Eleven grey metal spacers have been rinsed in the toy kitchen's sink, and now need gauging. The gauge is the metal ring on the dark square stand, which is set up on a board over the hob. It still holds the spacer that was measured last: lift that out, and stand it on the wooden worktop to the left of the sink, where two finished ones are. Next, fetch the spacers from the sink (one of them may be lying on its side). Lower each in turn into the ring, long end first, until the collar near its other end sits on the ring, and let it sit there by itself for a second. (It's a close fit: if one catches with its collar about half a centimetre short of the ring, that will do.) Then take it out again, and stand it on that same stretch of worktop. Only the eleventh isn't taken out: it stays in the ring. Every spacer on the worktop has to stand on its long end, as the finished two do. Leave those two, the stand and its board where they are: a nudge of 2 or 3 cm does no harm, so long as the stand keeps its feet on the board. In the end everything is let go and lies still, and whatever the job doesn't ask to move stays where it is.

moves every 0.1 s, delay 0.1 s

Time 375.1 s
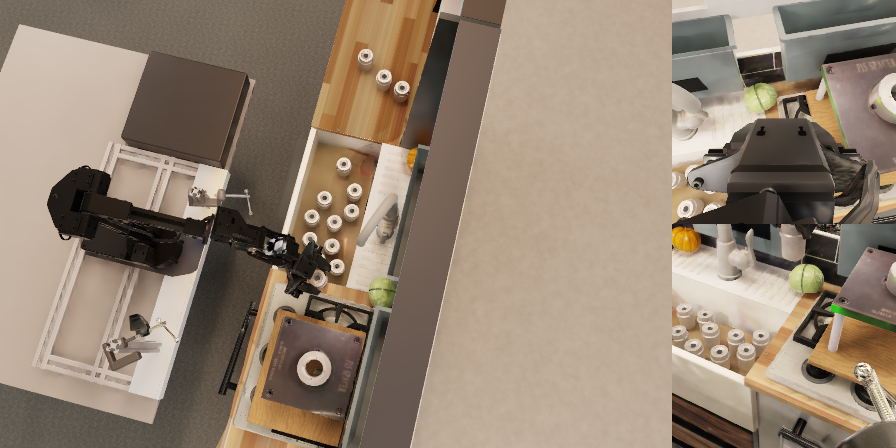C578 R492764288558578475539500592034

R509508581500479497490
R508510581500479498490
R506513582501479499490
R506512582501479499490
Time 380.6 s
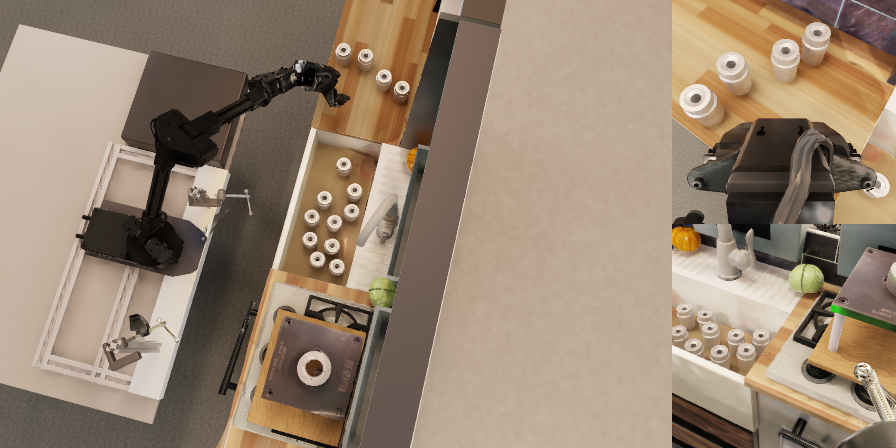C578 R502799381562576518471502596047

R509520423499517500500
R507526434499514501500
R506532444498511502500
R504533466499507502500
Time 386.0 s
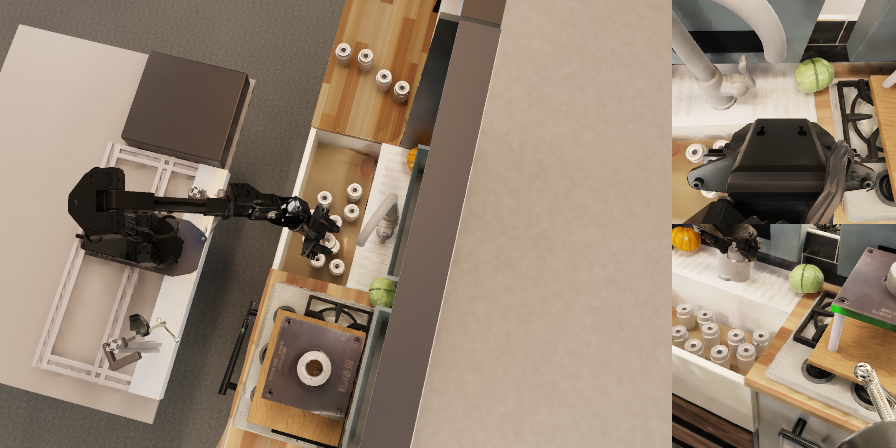C578 R495774295557579477534503594034

R493458427500516494490
R491462425499515495490
R489466424499515496490
R488470425499514496490
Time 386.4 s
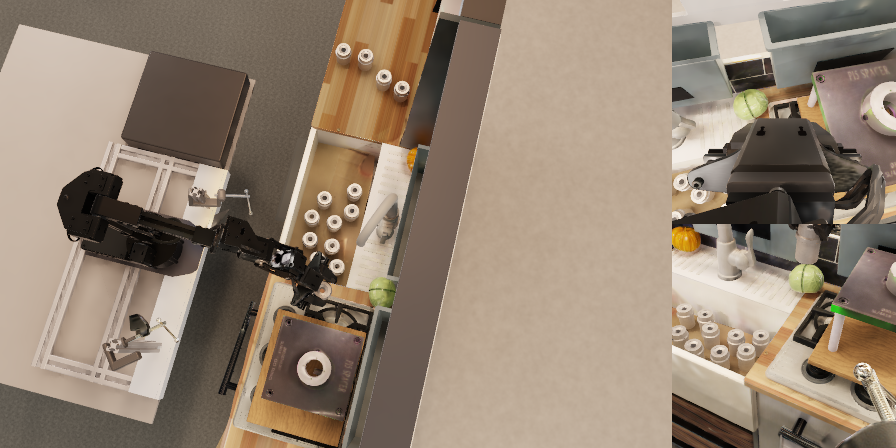C578 R493761270555577468549501587034

R488476427499513498490
R489487438500511498490
R490495447499508498490
R492503466499506499490
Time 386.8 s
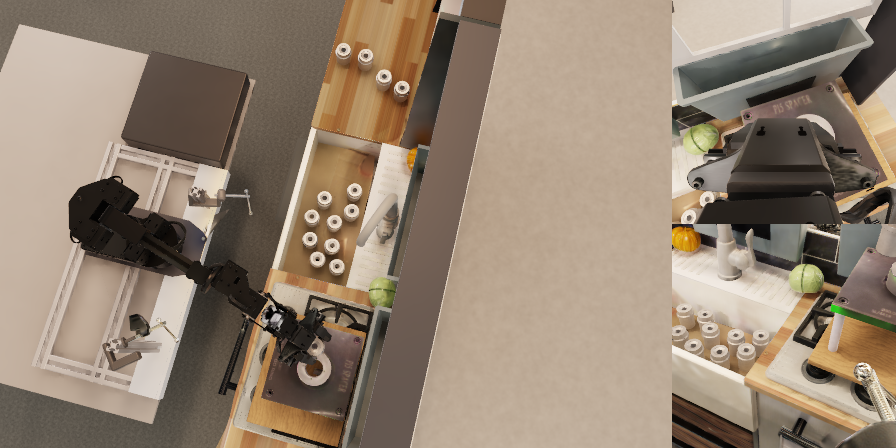C578 R489757248551577463558500581034

R495507480499505498490
R498503491498502498490
R498500496
R499497496
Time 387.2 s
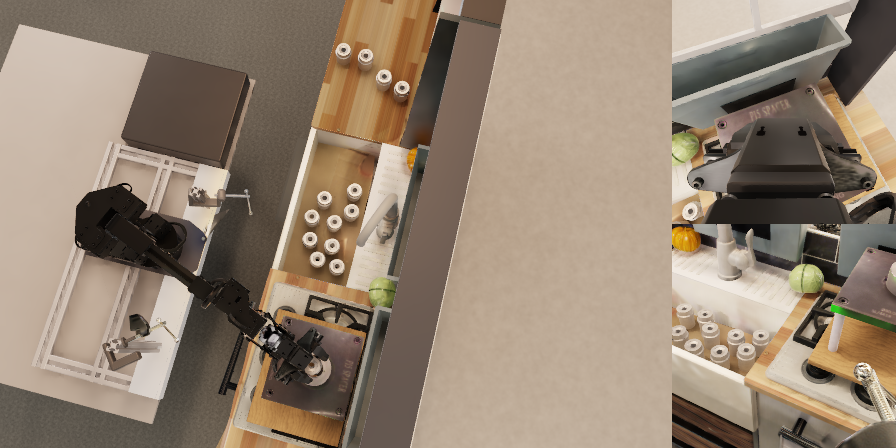C578 R489759244550577461561500580034

R499496496
R498496496
R498496496
R499497497
R499497498
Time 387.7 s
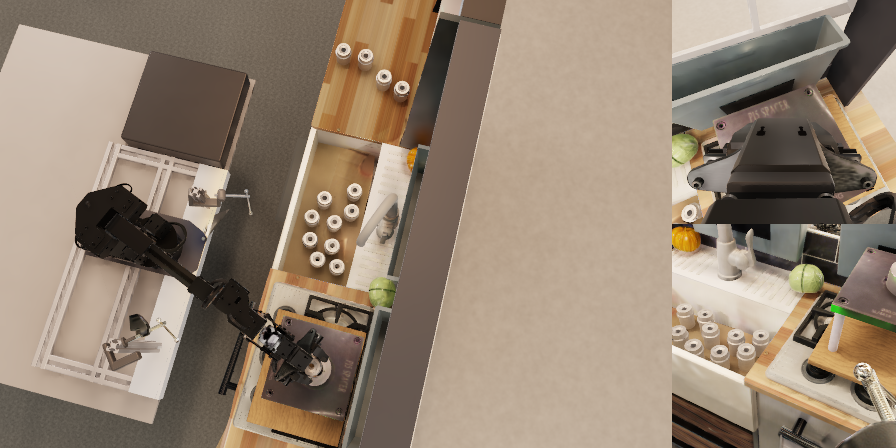C578 R489759244551577461561500579034

R499498499
hold
R500498500
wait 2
R501503500
R503506500
R501510500500500502490
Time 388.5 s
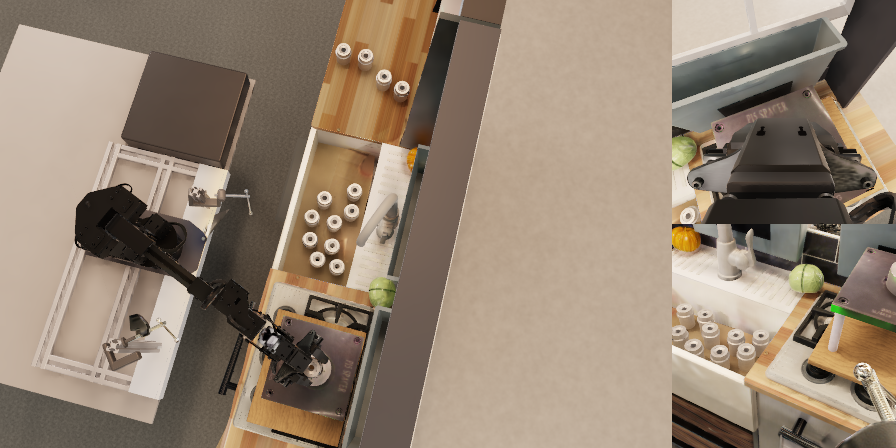C578 R489759243552576460561500579034

R500513501501499503490
R500517502502499503490
R500517502503500503490
R499518503503500504490
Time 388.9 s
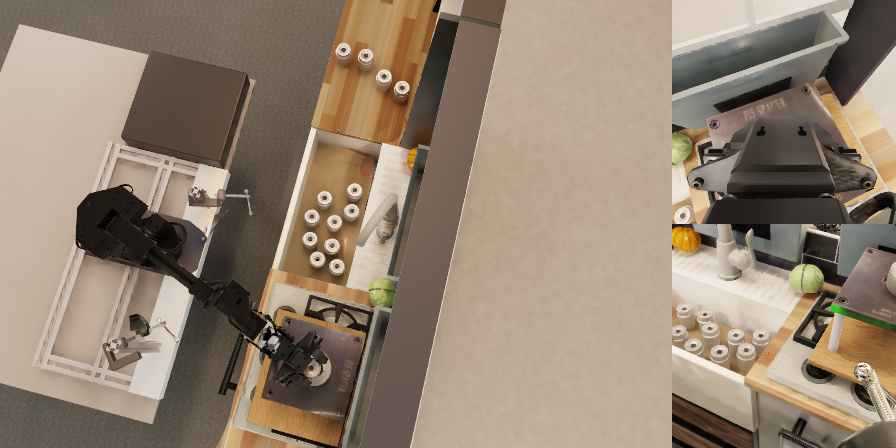C578 R488761243551576460561502579034

R499519503502499503490
R499521503502499503490
R498526504503500504490
R497527504504500505490
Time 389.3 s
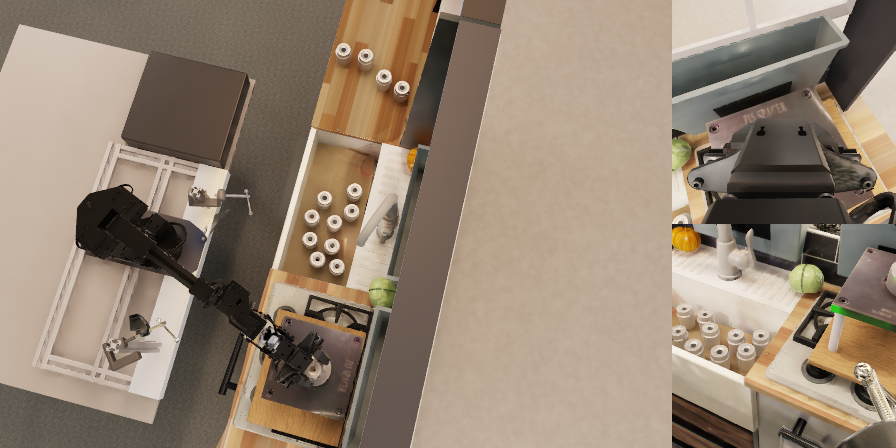C578 R489764243553574458561501579034

R497526504503499505490
R497518504502499504490
R497514503502500504490
R497512503503500504490
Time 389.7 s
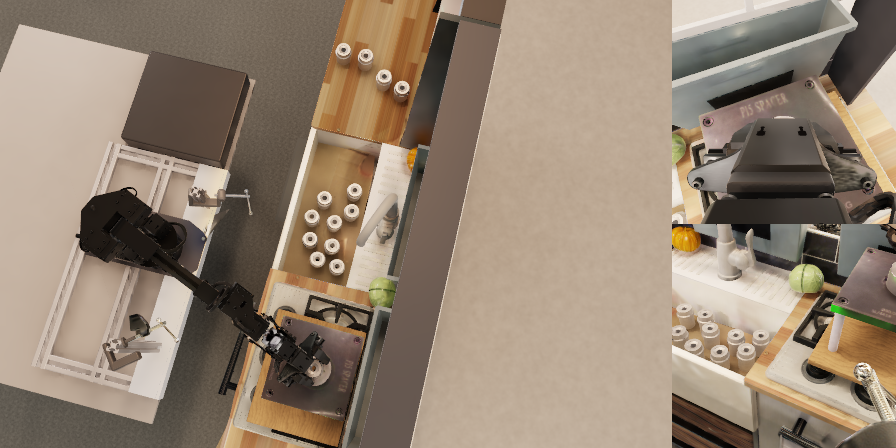C578 R489767243552575459561501579034

R497512504503500504490
R497512504502500504490
R497512504502499504490
R497509503502499503490
R497509503502500503490
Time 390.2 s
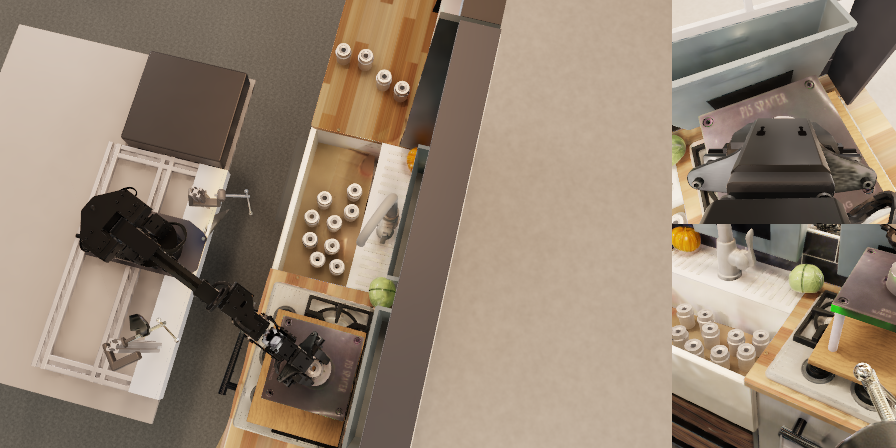C578 R489767243552575459561501579034

R498508502502500502490
R498507502
R498506502
R499506502
R499505502
R499504501
R499503501
R499504501
R499503501
R499503501
R499504501
R499503501
R499503501
R499503501
R499503501
R499503501501500501517
R499503501501500501517
R499504501501500501515
R503497498
R504498500
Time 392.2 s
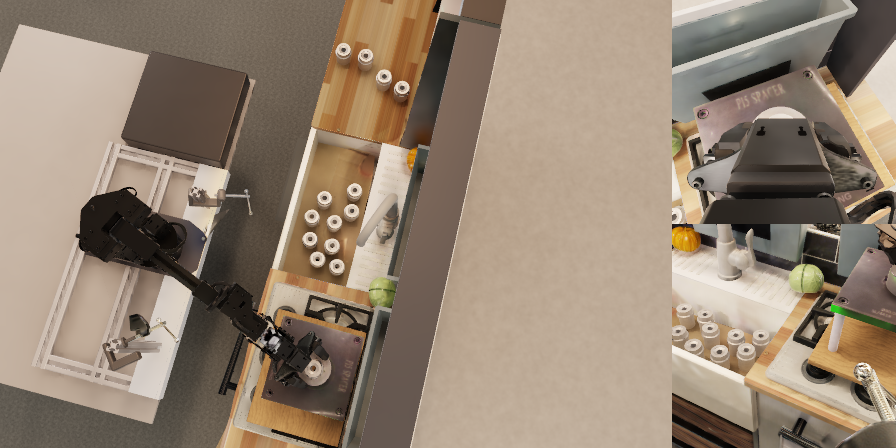C578 R488769243550577460562501579048

R503498500
R502498499
R504494497500501498500
R506490497500502496500
R505491497500501497500
R504491498
R504492498499501497500
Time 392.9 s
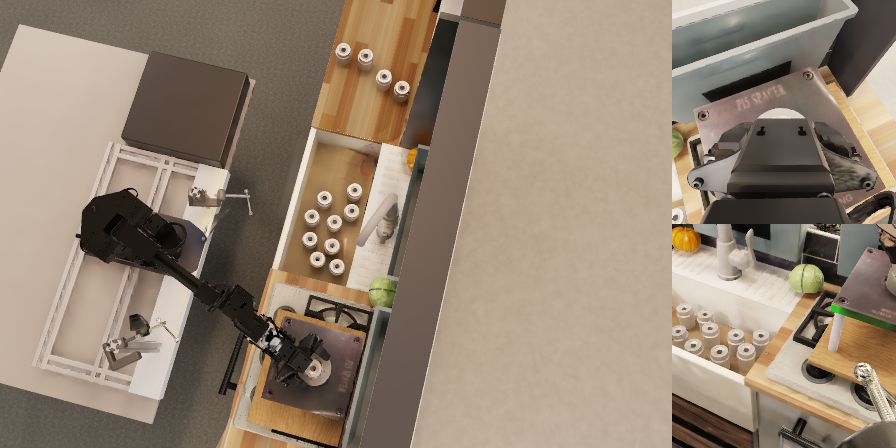C578 R488769243550577460562500578049

R503492498499501497500
R503492498
R503492498499500497500
R503493499
R502494499
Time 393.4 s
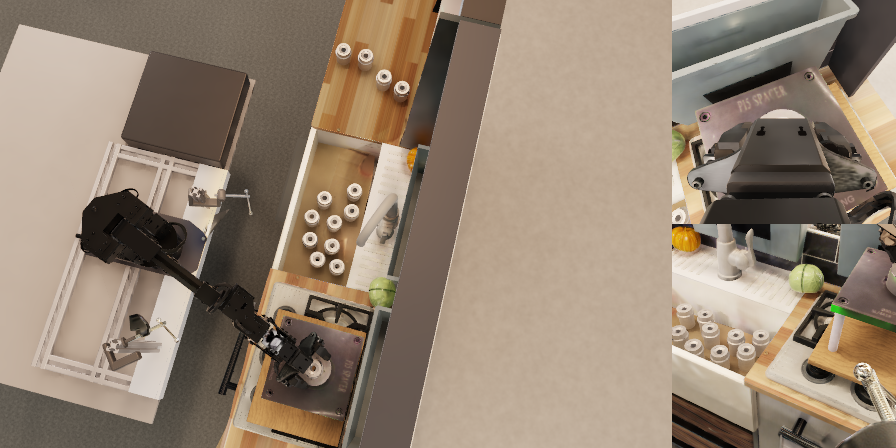C578 R488769243550577461562499578049

R501496499
R500497500
R501497500
R501497500
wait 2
R500499500499500500460
R500498500499500500460
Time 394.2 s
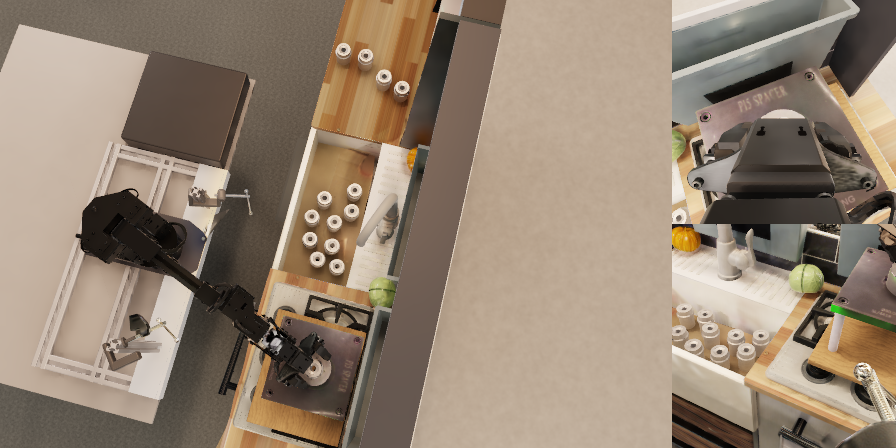C578 R488769243550577461562499578036

R500498500499500500464
R500499499499500500467
R500499499499500500467
R499499499500500500467
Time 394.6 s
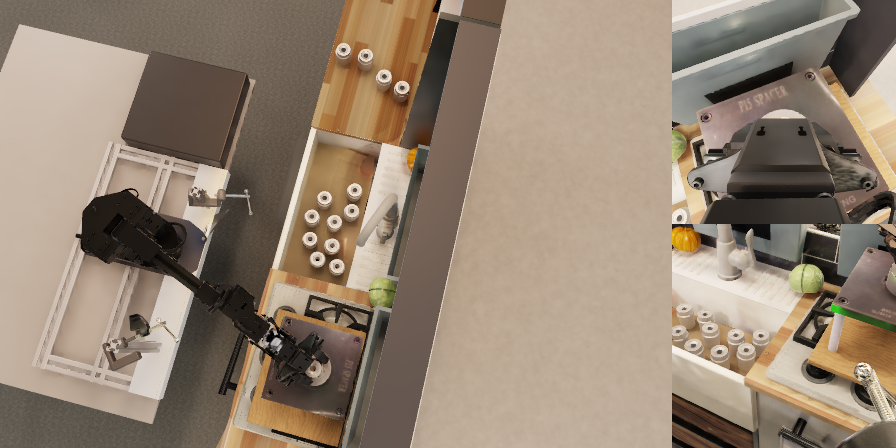C578 R489769243550577461562499578034

R501488500499500499490
R502477500498499497490
R503473500498499497490
R502469500498499497490
R502466503498499497490
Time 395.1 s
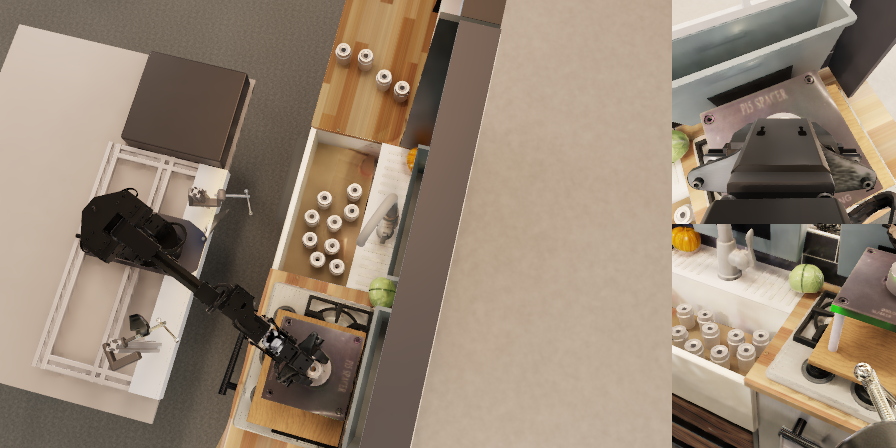C578 R489766243549578462562499578034

R501466505498498497490
R504474524498496497490
R508481543498493497490
R512492564499488497490
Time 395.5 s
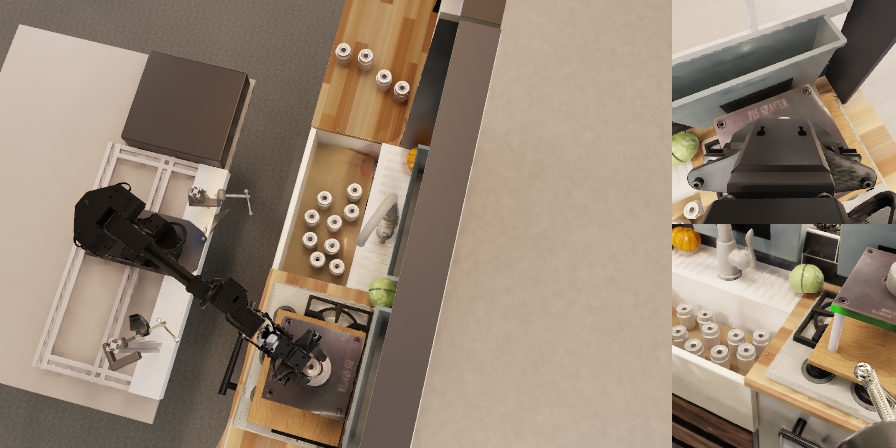C578 R489756248551577461560500580034

R514502575499484498490
R514506577499482498490
R513509577500481498490
R513509577500479497490
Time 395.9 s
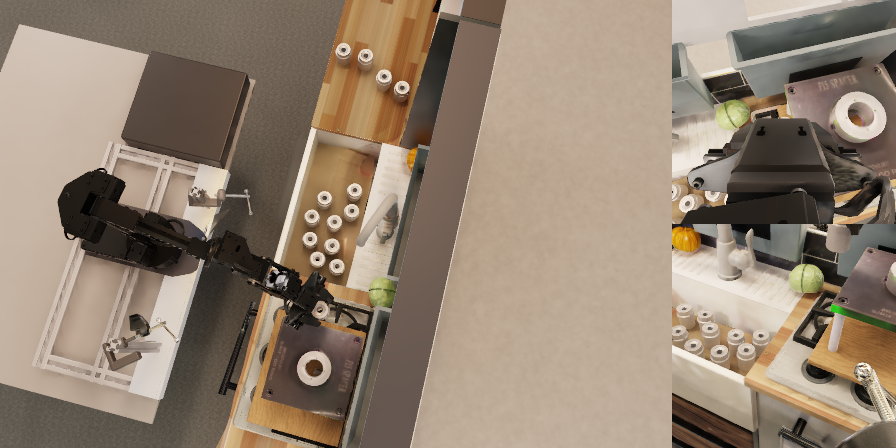C578 R493761274556578472544500590034

R511511577500478497490
R510511577500478498490
R510511577500478498490
R510512578500477498490
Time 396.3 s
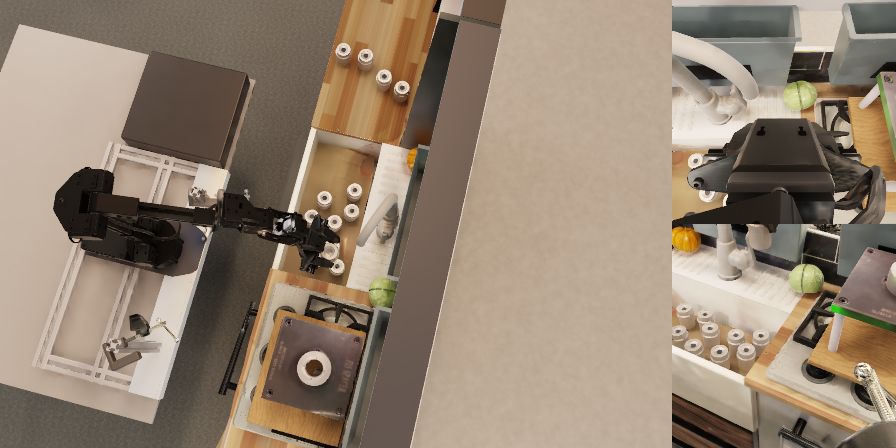C578 R497766301564576487520500598034

R509516578500477500490
R508517578501477500490
R508515578501477499490
R508512578501477498490
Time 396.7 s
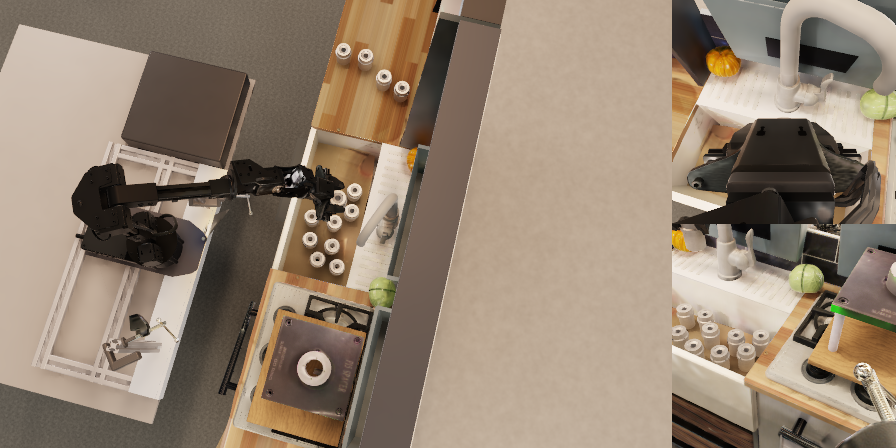C578 R501773324564577503496500600034

R508513578501477499490
R507514578501478499490
R506514578501479499490
R505514577501481499490
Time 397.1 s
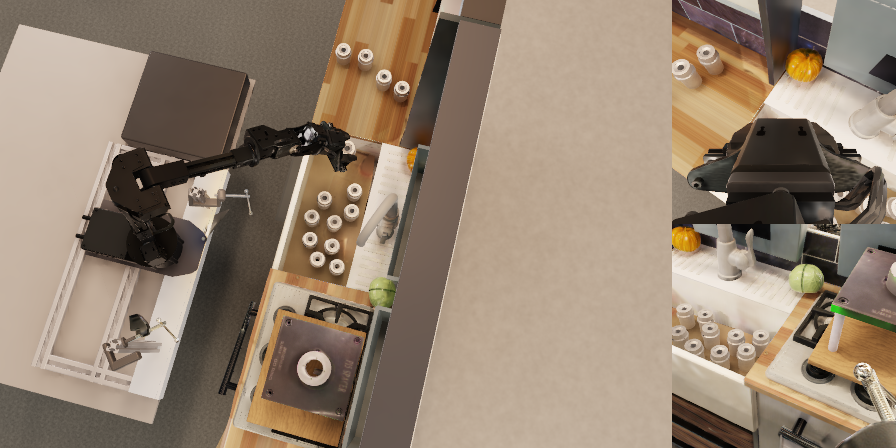C578 R506779354560577522466500594034

R505514577502482499490
R504515574501483500490
R503517570500485500490
R502519563501487500490
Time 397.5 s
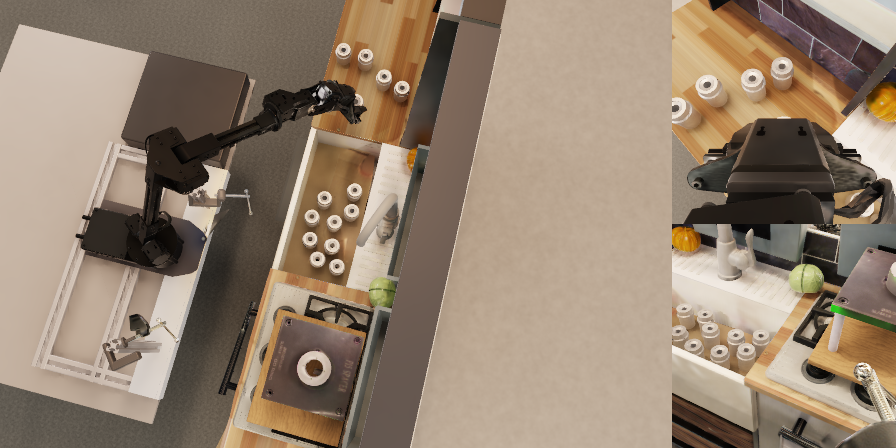C578 R510785379555576534447500585034

R501520559501489500490
R499522543501492500490
R498523531501493499490
R497520516500496500490
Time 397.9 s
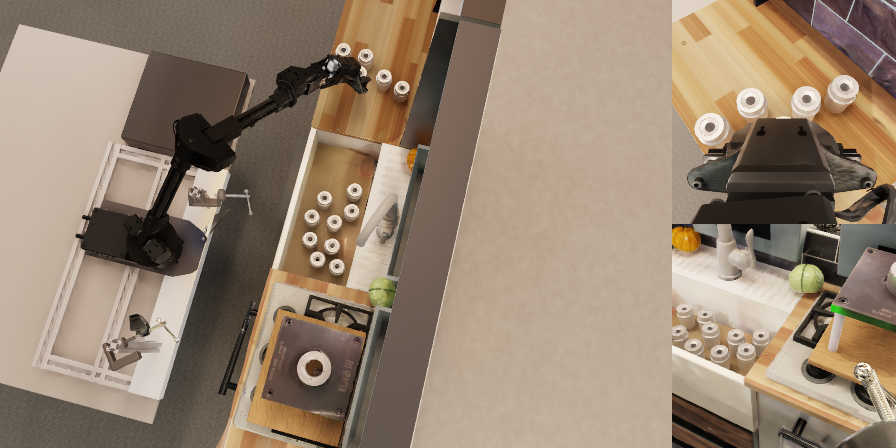C578 R511796395550577539438500579034

R498515508
R497505506
R497499506
R497496506
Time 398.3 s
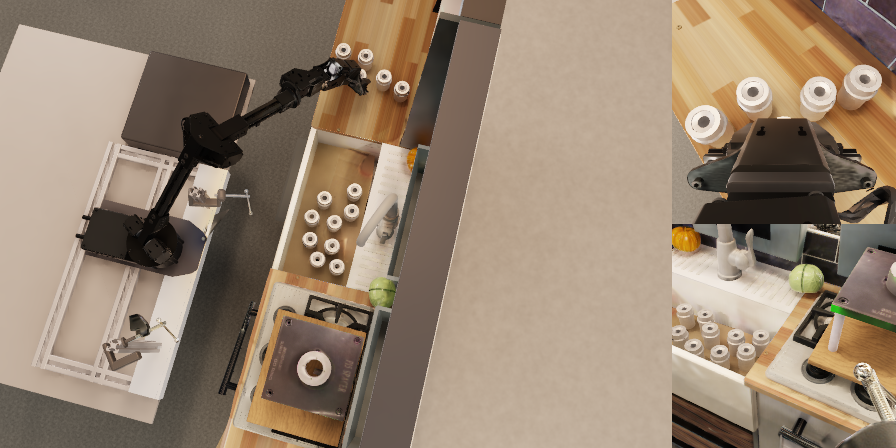C578 R512800396550577539438500578034

R497496506
R497496506
R497496506
R497496505
R498497503
R499498502
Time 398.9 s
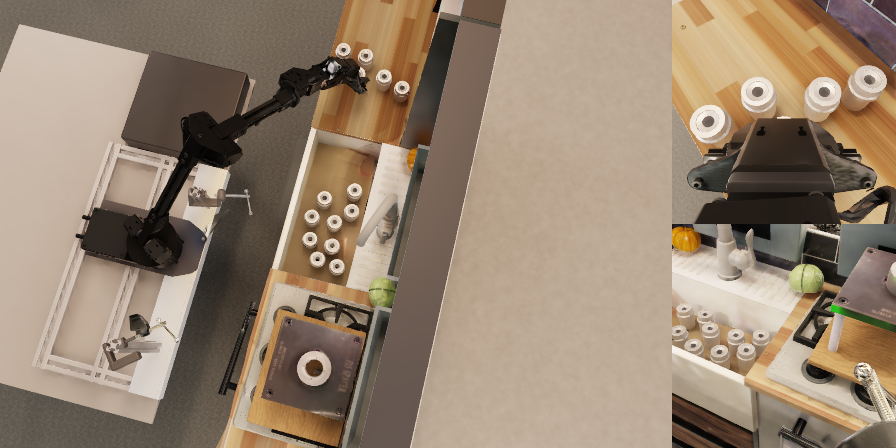C578 R511800397550577540437500578034

hold
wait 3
R500499500500500500514
R500499500500500500509
R500499500500500500507
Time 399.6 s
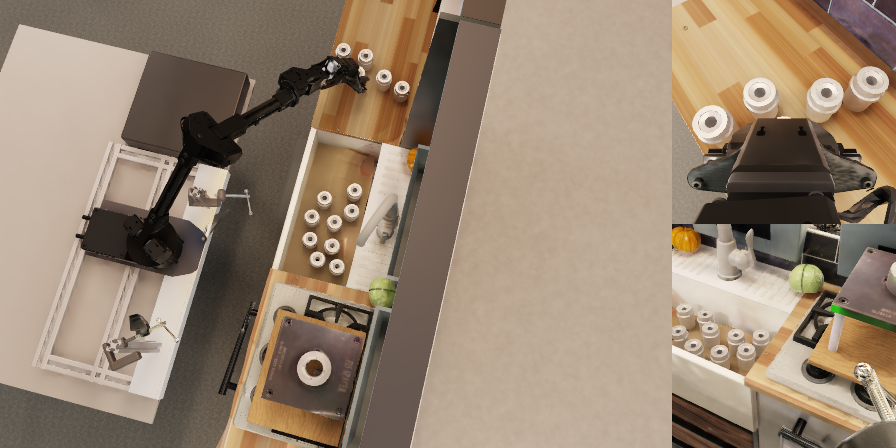C578 R511798397551576541437500578043

R500502499
R499506499
R500505499
R500493499
R499483498499501501500
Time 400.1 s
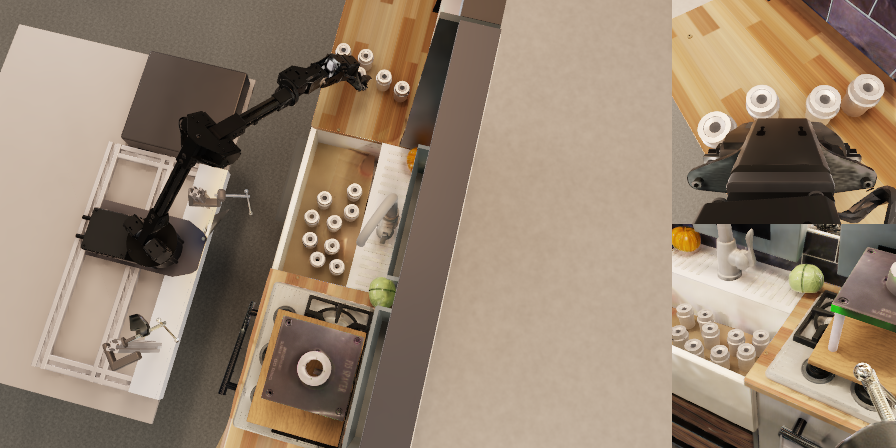C578 R511797397551576541437500578043

R501480488499507501500
R504477480500512499500
R504488467499517499500
R502504457498521500500
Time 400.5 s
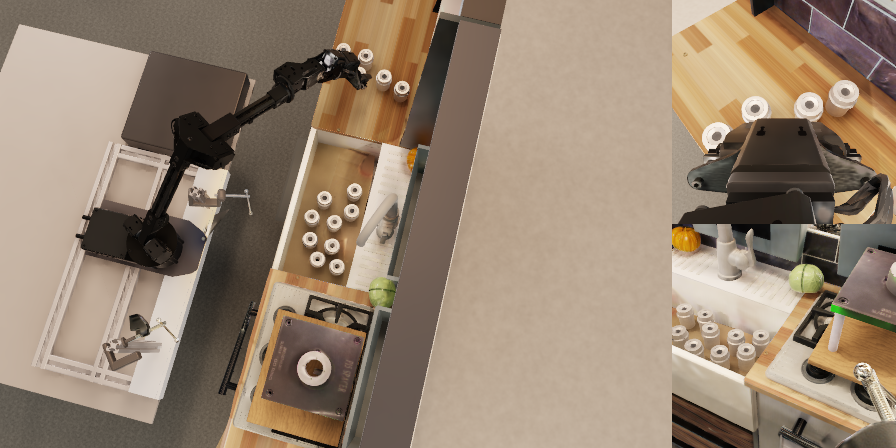C578 R511790393555575536446499584043

R502513453497524501500
R502514455498526501500
R503514453498529500500
R504517448497531501500
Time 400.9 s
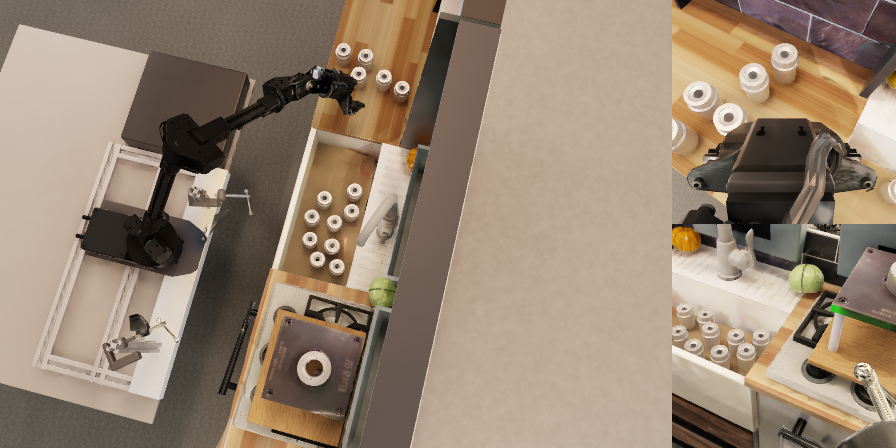C578 R509795378564576512482500598043

R504518446496533501500
R505517444496535501500
R505519443496535501500
R505519442497535501500
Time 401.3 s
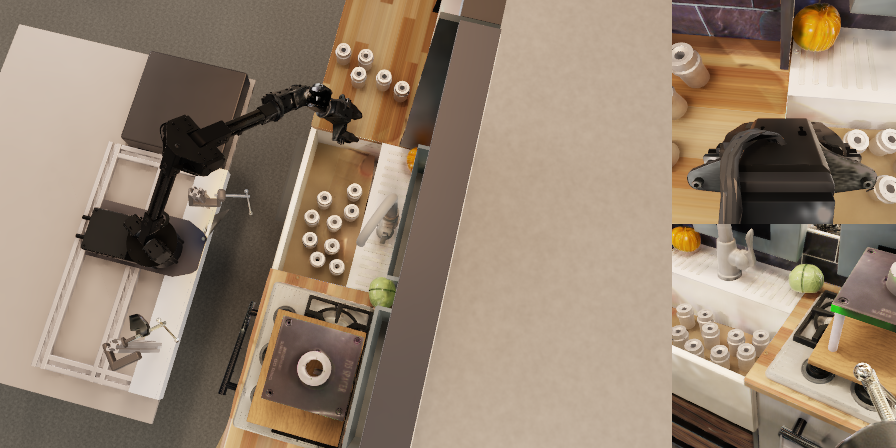C578 R509800361562576481528501596043

R503524440496533502500
R502525439496531502500
R503527449497525501500
R504529460498520501500
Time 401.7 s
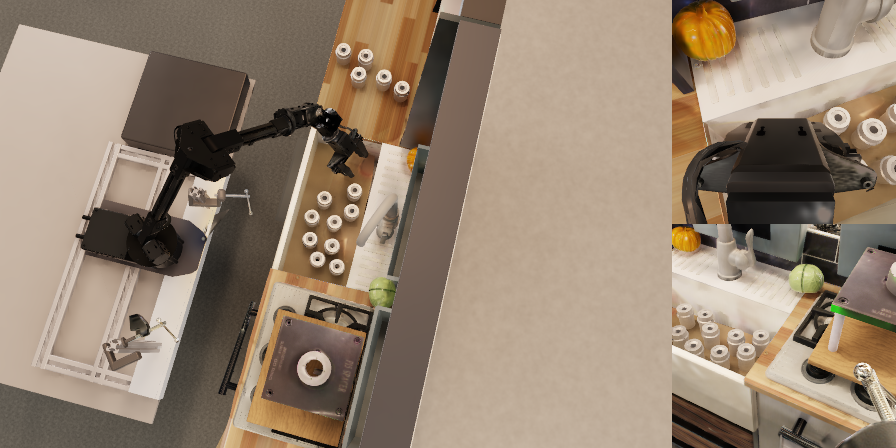C578 R509808343549576458563502578043

R503526475498512501500
R503521485499506501500
R504511490
R504504490
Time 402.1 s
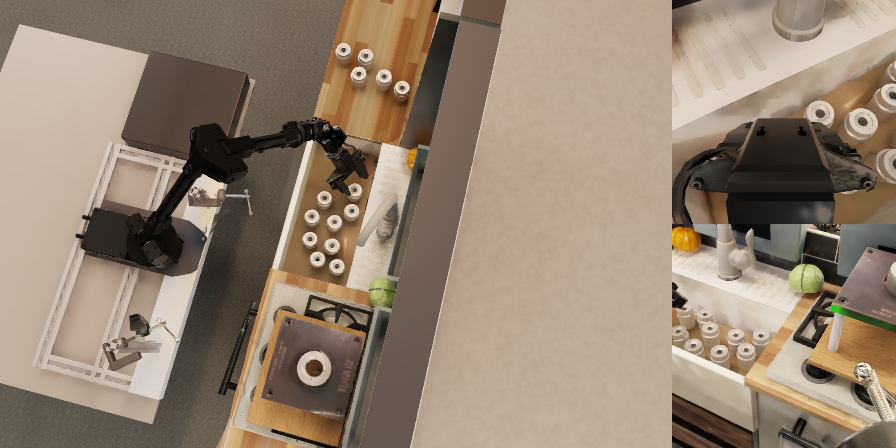C578 R508816339543577453569505572043

R504501491
R504502491
R504501491
R504501491
R503501492
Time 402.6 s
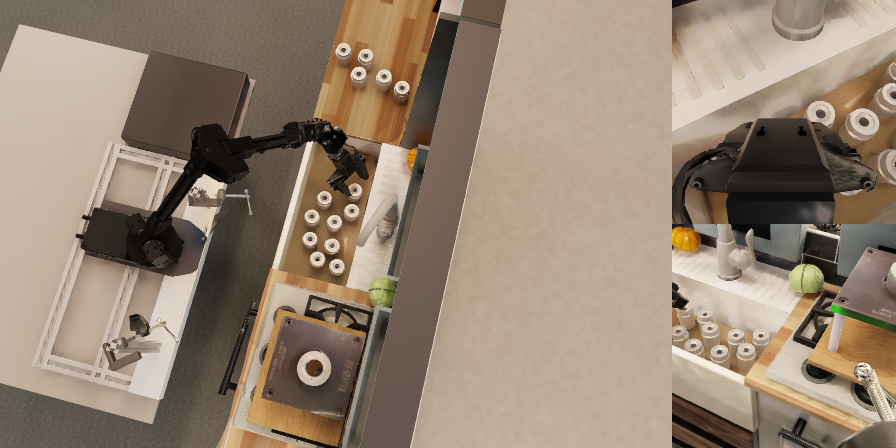C578 R509816338543576452570505571043

R502501495
R501501497
hold
hold
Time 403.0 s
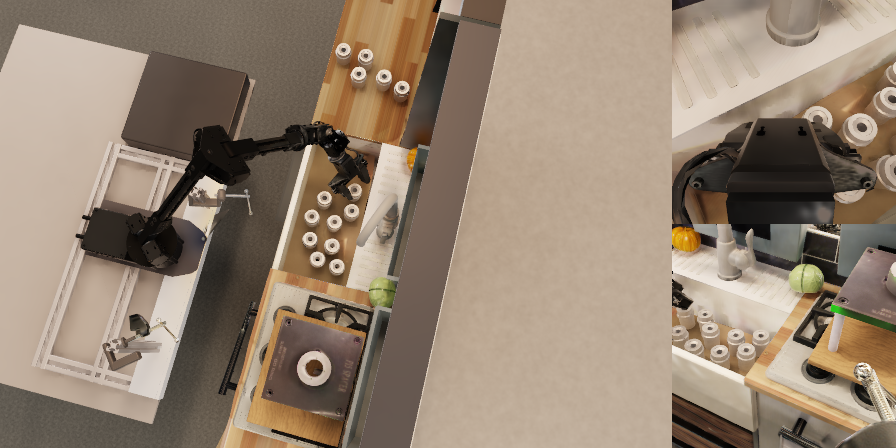C578 R510816337543576452571505571043

hold
R499506503
R498512505499499500500
R498515504
R498515504
R498509505
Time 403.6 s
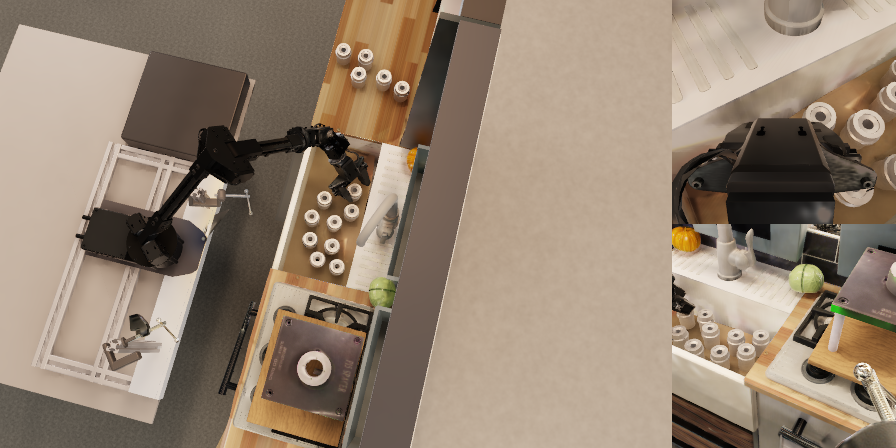C578 R510821336542576451571506570043

R497503505
R498500504
R499500505
R499499505
R498499505
R499499503
R499500502
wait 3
R500500501501500500460
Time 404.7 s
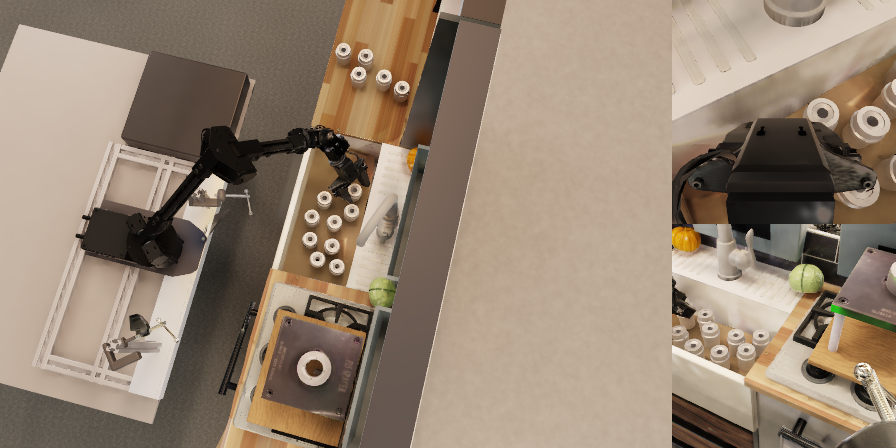C578 R510822336542576451571506570043

R500500501501500500460
R499500500500500500472
R499500500500500500472
R500500500500500500472
R501486499
R502473498500502500490
R499458491500501499490
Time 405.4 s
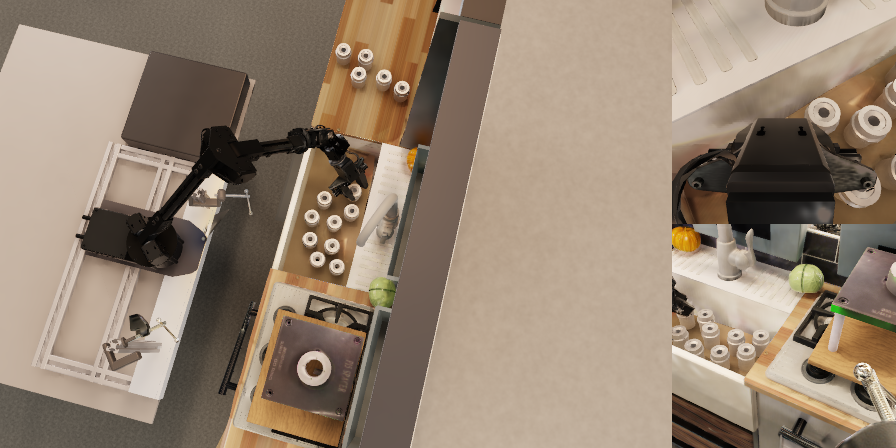C578 R509821337542576451571506570029

R497446483501499497490
R490441470501499497490
R485443459501499497490
R483445449
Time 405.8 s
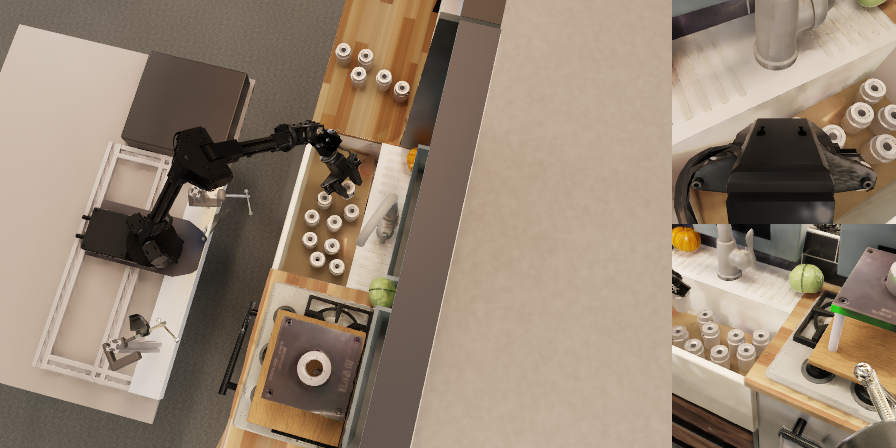C578 R505804332544576453569506573029

R483446445501501497490
R483448444501500497490
R482450443502500497490
R483453440502501496490
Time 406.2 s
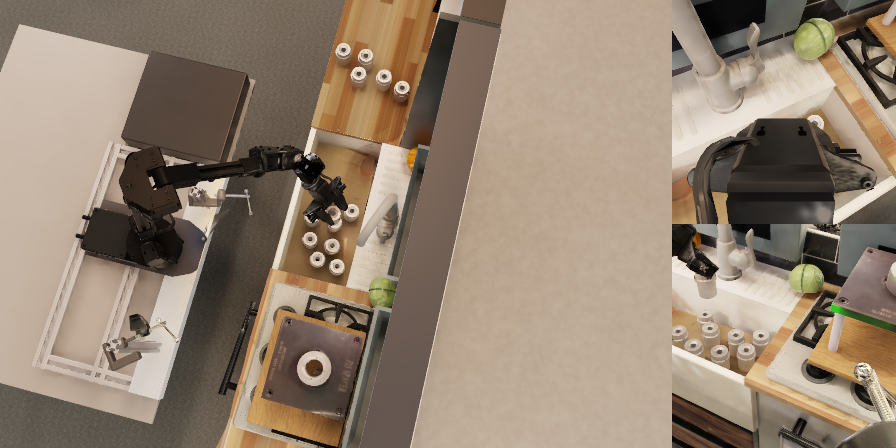C578 R497786314546576455565506575029

R484454437501502496490
R486456435501502496490
R487458433501502496490
R489461431500503496490
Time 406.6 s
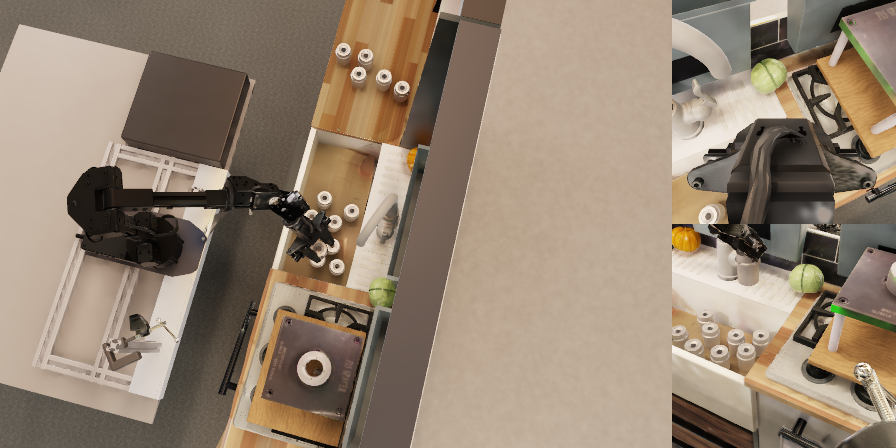C578 R490770291548578459561504579029

R491462431500504495490
R495463429500503495490
R496465427499503495490
R496470426499504495490
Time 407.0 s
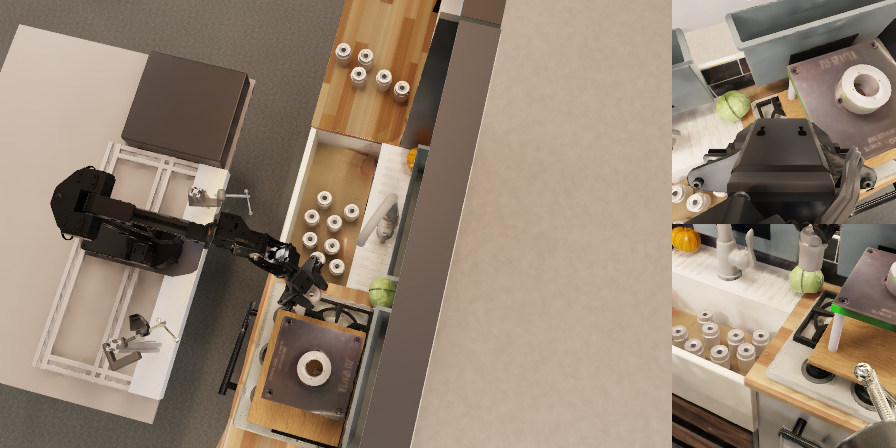C578 R489759268551577462558502581029

R497477429499505497490
R496489439499505498490
R496499449500504499490
R496506468
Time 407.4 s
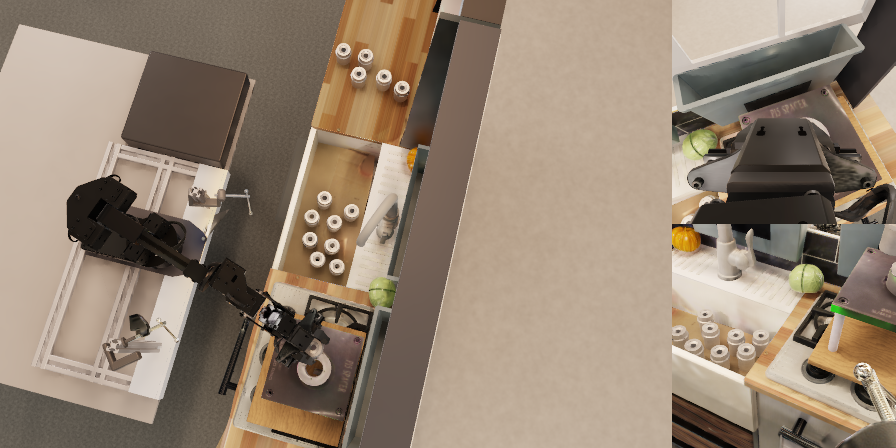C578 R490754250553576461559500581029

R496509481
R497503490
R497501495
R497499494
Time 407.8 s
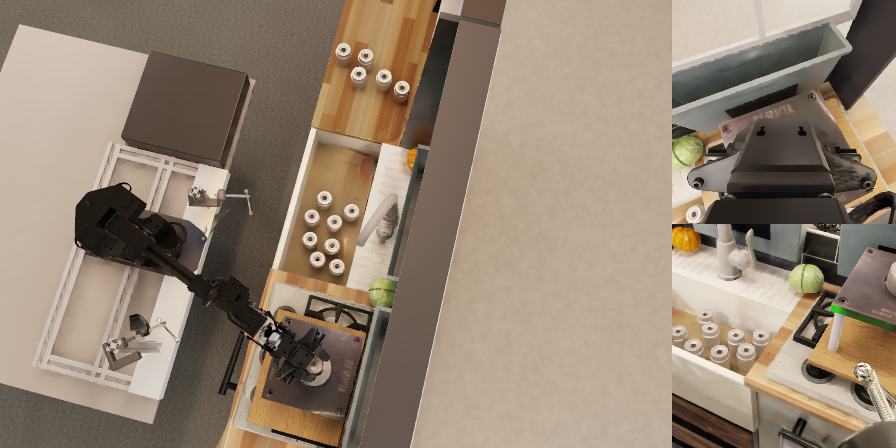C578 R490757245552576461560500580029

R497498494
R497497494
R497497495
R498498496
R499498497
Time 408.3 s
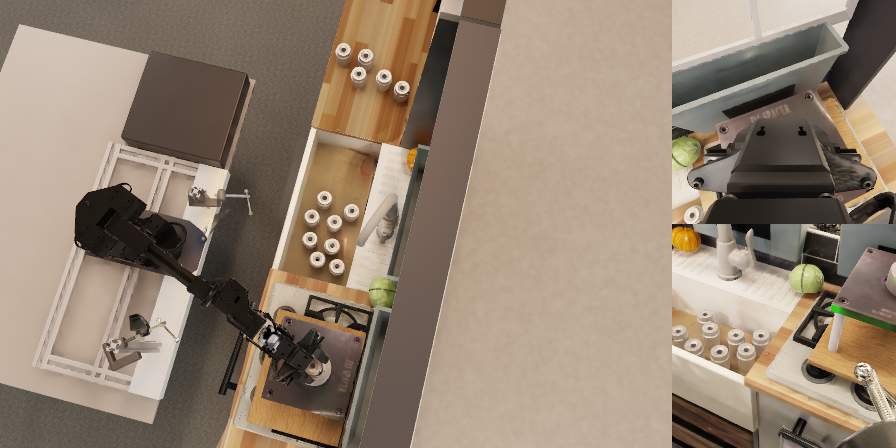C578 R489757243552576460561500579029

R499498498
hold
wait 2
R501503500
R501507500498500501490
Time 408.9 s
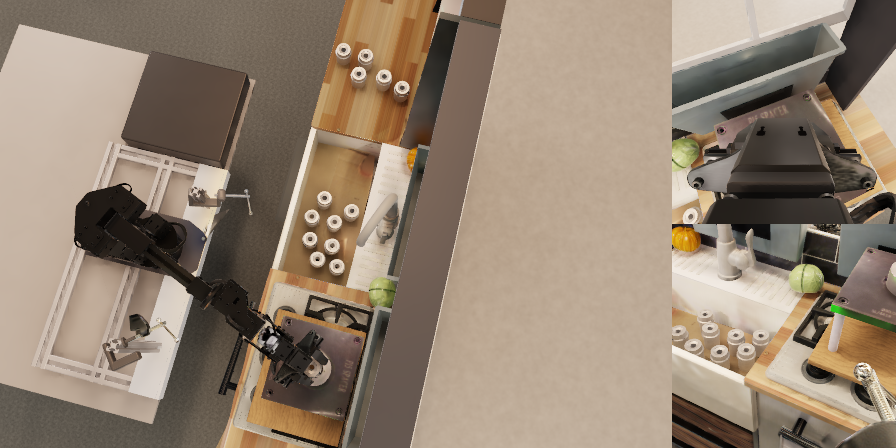C578 R489757243552575460561500579029

R500511500
R499515502501499503490
R499516503503500504490
R499516503503500504490
